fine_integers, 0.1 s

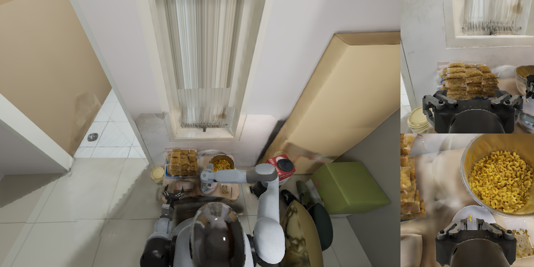R 513 -39 59, 38 -8 -92, -21 -98 0, 20. L 417 209 184, 95 -13 -29, -14 -99 -2, 102. Camera -66 34 1312, 64 -1 -77, -3 -100 -2
51291,-3855,5939,30192,-3209,6066,1951,41655,20907,18389,24607,-1935,18249,10180

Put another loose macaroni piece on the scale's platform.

51441,-3363,11693,30325,-3713,5506,2104,41655,20907,18389,24607,-1935,18249,10180
